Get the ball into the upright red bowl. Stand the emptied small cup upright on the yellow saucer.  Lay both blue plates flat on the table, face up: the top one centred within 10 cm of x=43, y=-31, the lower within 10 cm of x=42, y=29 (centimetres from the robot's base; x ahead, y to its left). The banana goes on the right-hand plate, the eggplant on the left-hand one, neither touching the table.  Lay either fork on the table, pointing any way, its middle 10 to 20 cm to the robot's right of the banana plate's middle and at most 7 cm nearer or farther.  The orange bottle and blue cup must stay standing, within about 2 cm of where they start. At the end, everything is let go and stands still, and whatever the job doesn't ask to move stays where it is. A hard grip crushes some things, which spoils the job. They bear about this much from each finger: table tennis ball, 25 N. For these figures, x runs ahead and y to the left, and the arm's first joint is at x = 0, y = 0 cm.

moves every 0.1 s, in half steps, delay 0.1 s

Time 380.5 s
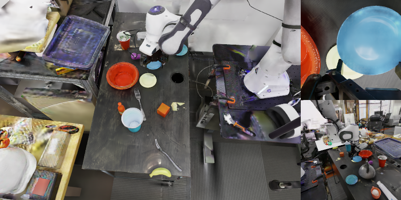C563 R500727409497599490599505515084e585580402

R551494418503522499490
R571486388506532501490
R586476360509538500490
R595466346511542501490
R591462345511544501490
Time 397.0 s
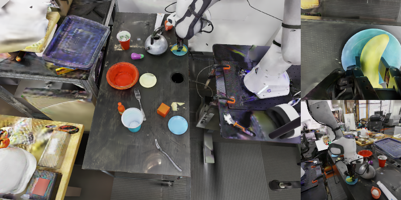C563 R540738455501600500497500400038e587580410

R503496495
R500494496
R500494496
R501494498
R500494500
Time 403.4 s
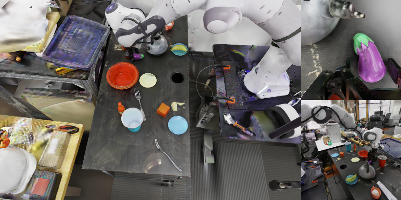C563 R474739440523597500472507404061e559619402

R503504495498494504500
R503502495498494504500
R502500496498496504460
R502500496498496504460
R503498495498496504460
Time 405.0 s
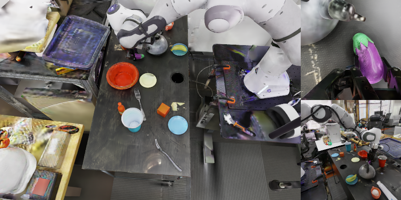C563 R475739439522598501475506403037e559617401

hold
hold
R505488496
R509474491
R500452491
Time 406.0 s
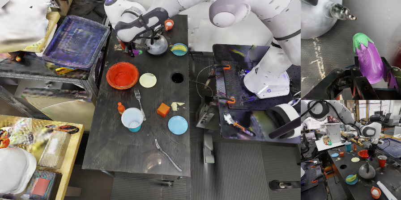C563 R471727437519598500475505403037e561611401

R493494505501502494490
R497502505501502494490
R496504507501502494490
R496504507503502495490
R491504509
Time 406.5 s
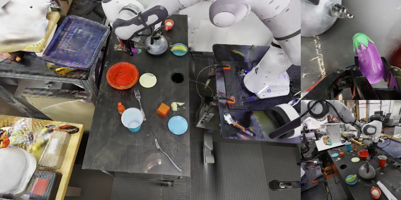C563 R471725437520598499476504403037e561611401

R488502510
R486498509
R490494506
R494494503
R499494502
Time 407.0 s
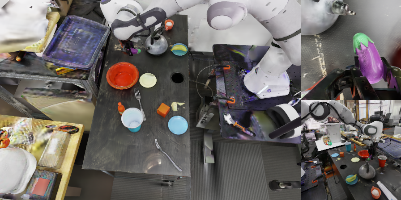C563 R470726438522598500475506403037e560614401

hold
hold
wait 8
R513484493
R522468489
R529462461499506502490
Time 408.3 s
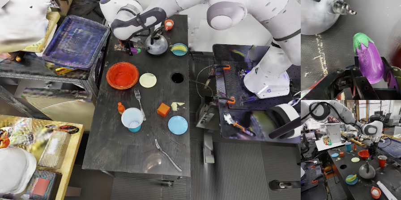C563 R470725438522598500475506403037e561613400

R533462436499512502490
R537468393499520502490
R540476361501526503490
R547482335500530504490
R551486322499534506490
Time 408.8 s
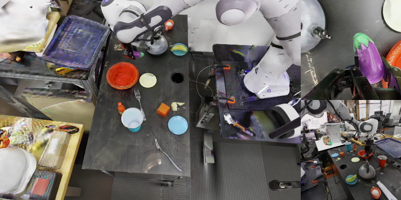C563 R475720424524597499466507406037e564603394

R562486323497536505490
R569484326497538505490
R578484331497538505490
R585482335496538507490
R594482339496538507490
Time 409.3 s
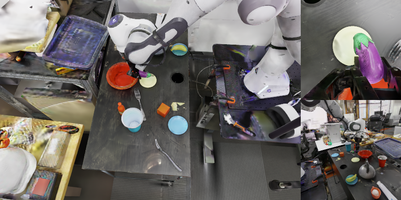C563 R486719391523597496448509415037e572591382

R600482340496540507490
R608480347496540507490
R613480351496540507490
R617484356496540507490
R617488360497540505490
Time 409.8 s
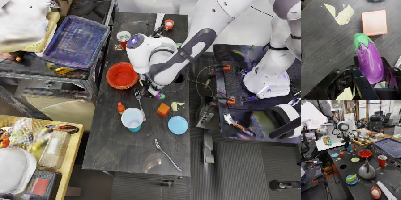C563 R504718361521597492430509429037e583580373

R607508362497538505490
R596528363496536507490
R573558389496532507490
R557578415497526505490
R531582453497518505490
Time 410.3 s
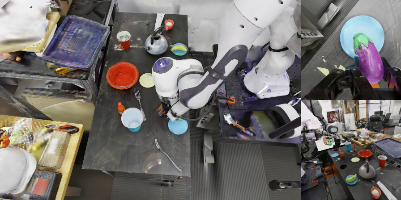C563 R524723336518598488418508444037e592575367

R507580477498514504490
R491566491498510504490
R483552494498508504490
R487536495495506504490
R493524496495504504490
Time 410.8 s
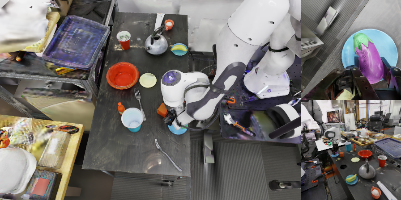C563 R530735333517598488415509449037e588579363

R491514495495502504490
R490508497495502504490
R488506498495500504490
R486504497495500504490
R486504497495500504519
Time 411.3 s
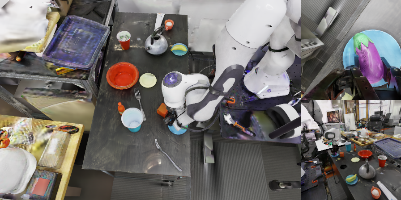C563 R531737333517598488414509450037e587580362

R486504497495500504519
R488504498495500504519
R492504498496500503512
R495504497
R498502499
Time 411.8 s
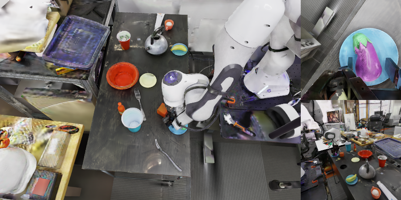C563 R529737333515598486414506450056e586581363

hold
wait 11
R507478504
R516456508
R499428520502504501500
R483404532504506502500
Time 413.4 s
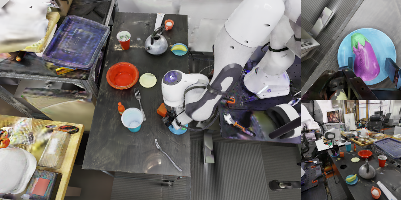C563 R528736333514598485414505450055e587580363

R451402556509512505500
R424412573513516505500
R394438583515520506480
R373464585518522505480
R361486586518524505484
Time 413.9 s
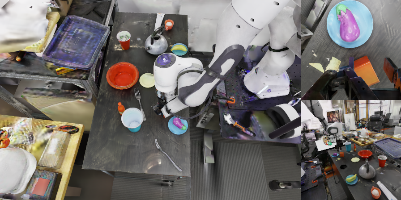C563 R513721343507599487410501457047e591576368

R352504586521524504494
R359518582519522503500
R368524578519520503500
R395528559516514499500
R417530543514512498500
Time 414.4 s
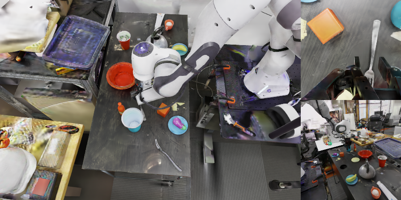C563 R488720358499600494405498469036e582583367

R456532524511508497500
R485534515509506496500
R503524508507504495500
R503512506506502497500
R500502504505502498500
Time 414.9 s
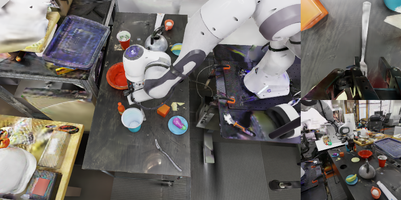C563 R482726362500600498404499471036e576590366

R498496504
R498496504
R500498504
R500498504
hold
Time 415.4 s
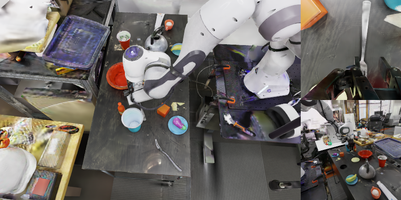C563 R481726362500600499404499472036e576590366

hold
hold
hold
hold
hold
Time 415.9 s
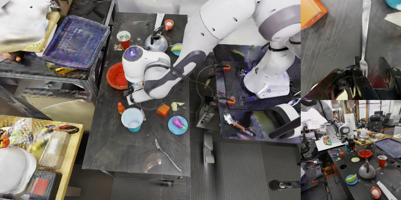C563 R481726363500600500404500472036e576590366

hold
hold
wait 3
R491522495
R484546492500502500500
R485562490
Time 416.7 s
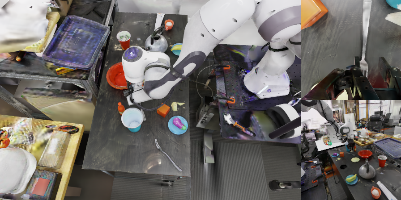C563 R481727363500600500404501472036e575591365

R488570489
R488562489
R486550488495502504500
R496534491495502504500
R505520494493504505500
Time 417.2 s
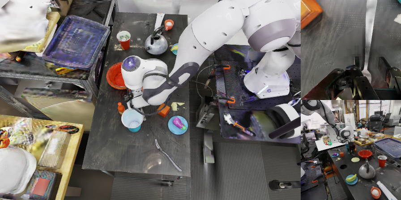C563 R481737363503600503404504472036e571597363

R505510494493504505500
R503504495493502505500
R501502494493502505500
R501502494493502505500
R501502494493502505500
R501502494493502505500
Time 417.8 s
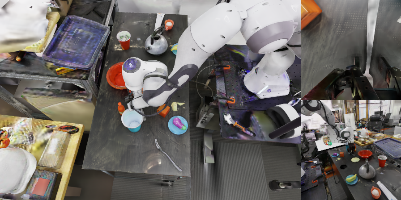C563 R482739362503600503404504473036e570598363

R505502496495500504464
R505498498496500503464
R504496500497498501468
R505494498497498501478
R506494501498498499488
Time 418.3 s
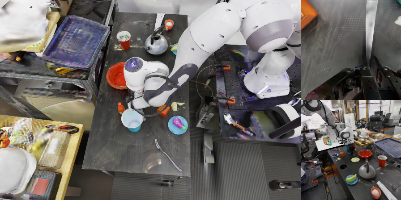C563 R481740362501600500403501474010e570598363

R504494500500498500493
R501494498500500500493
R499496497500500500493
hold
hold
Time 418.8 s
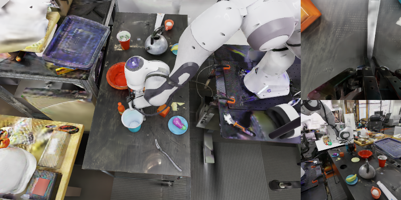C563 R482739362501600500404500473007e571597364

hold
hold
R500500500
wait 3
R513486500
R525472499
R539450491
R548430482
R535422480
R520422483
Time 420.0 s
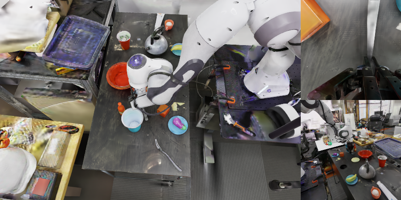C563 R485734360500600499404500473007e574593364

R513446493
R509468505
R510488512506502497493
R510498512506502497493
R508500511506502497493
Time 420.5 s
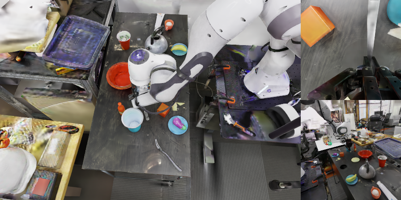C563 R486725357499600497404499472007e579587364

R507498508505502498493
R503498506
R503498504
hold
hold
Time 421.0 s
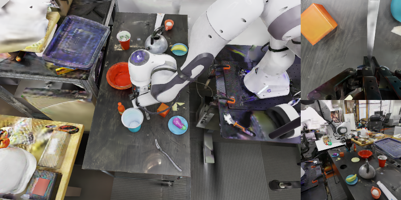C563 R487726358500600500404500473007e579587364

hold
hold
R512484504
R521470507
R535468527500502500493
R544470545
